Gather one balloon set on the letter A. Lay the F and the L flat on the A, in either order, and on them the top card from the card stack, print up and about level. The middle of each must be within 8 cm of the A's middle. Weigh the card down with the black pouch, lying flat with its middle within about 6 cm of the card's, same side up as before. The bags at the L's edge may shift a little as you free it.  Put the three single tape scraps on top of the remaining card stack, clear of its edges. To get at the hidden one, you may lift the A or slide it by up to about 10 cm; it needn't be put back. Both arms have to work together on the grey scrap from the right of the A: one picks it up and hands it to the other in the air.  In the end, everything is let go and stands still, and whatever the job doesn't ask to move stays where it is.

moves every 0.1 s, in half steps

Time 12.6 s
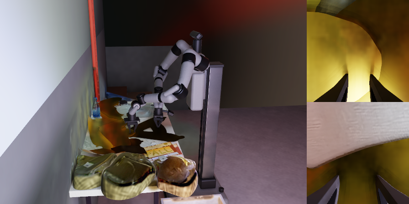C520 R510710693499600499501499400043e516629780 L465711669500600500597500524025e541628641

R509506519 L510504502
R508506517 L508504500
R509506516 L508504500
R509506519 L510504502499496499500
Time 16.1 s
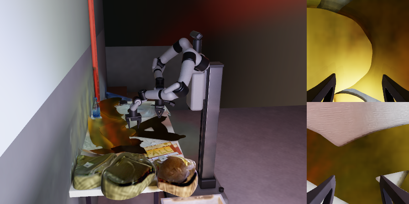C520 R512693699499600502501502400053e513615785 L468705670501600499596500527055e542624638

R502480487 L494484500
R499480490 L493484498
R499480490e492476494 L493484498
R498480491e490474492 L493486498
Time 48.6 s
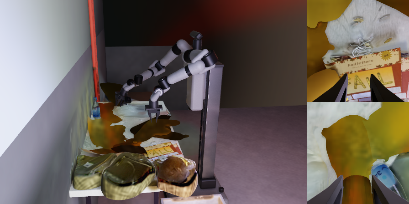C520 R437682722462593500421468447033e514621789 L502673628500600500600500504026e578574622

R556460514508510464490
R556456509506510465490
R529472506503506479490
R505488503
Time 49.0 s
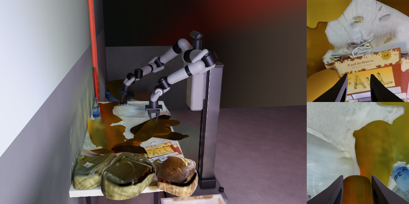C520 R445675724480598505415485450033e512615790 L502673628500600500600500504026e578574622

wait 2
R513508488500496497490e500504497
R546530456503482495490e501514486
R597558413505462490490e502524472
R653580371506442486490e502538458
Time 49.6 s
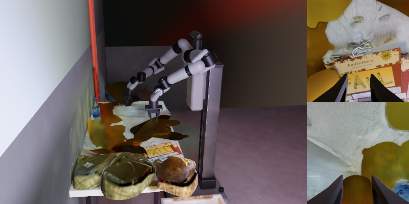C520 R458684715484599507423492437033e513618787 L502673628500600500600500504026e578574622

R695580352504430486490e506544446
R726572356501422486490e509544441
R748558372498416486490e512544438
R756540393496416487490e515542438
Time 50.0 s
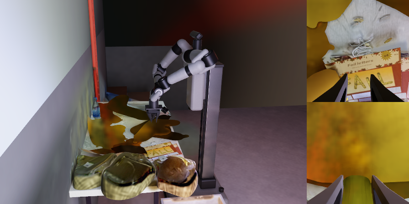C520 R506699690493600505468502405033e514626776 L502673628500600500600500504026e578574622

R748522417493418490490e516536440
R728508446490424492490e516530446
R689498471489438494490e515522457
R640494482490454495490e513518467
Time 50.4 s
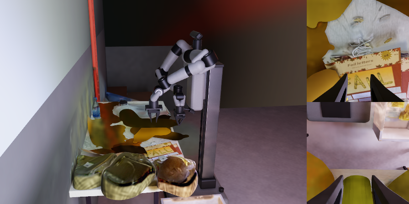C520 R549703684498600500517501401033e517631767 L502673628500600500600500504026e578574622

R581494486493472498490e508512476
R533492486494488500490e503506489
R509494489494496500490
R503496492
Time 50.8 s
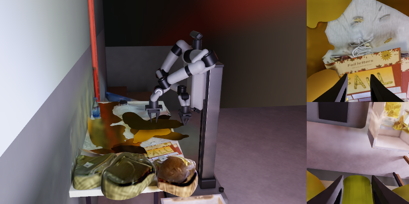C520 R556702683499600499525499403033e518632764 L502673628500600500600500504026e578574622

R503494492
R505494490
R505496490
R503498492
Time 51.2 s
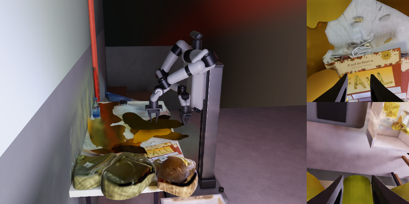C520 R556702682499600498526498403033e518632764 L502673628500600500600500504026e578574622

R502498496
hold
R501504499
R501510499
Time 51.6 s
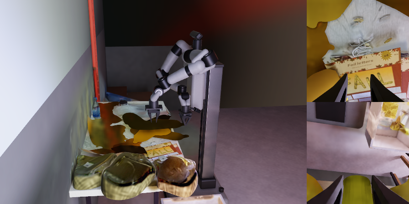C520 R556702682499600497526497403033e518632764 L502673628500600500600500504026e578574622

R500512500501500499490
R499514501e493488490
R499512501e491484487
R500510503501500499490
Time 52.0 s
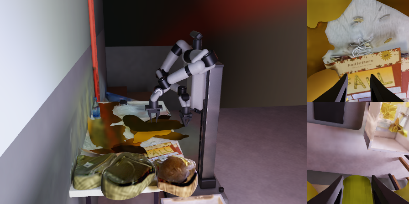C520 R557704681500600496527496404033e518632763 L502673628500600500600500504026e578574622

R497510503
R498512504
R500512503503500497490
R501514504
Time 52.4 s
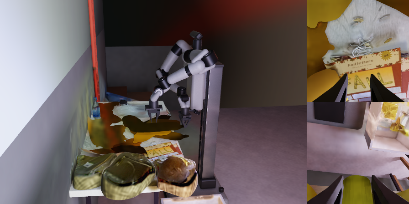C520 R556706681500600497527497404033e518632763 L502673628500600500600500504026e578574622

R503512503e496492493
R504510502502502496490e495492491
R501510504
R494508503
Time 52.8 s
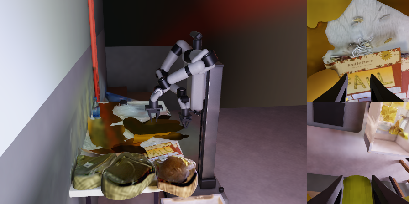C520 R557708681502600497527496404033e518631762 L502673628500600500600500504026e578574622

R497504503
hold
hold
hold
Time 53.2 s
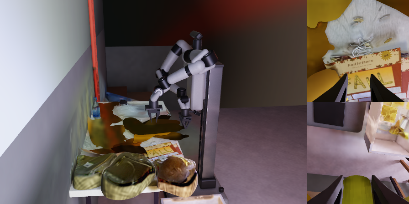C520 R557708681503600497526496404033e518631762 L502673628500600500600500504026e578574622

R497502503
R497502503
R499502501500500500518
R501502501500500500518
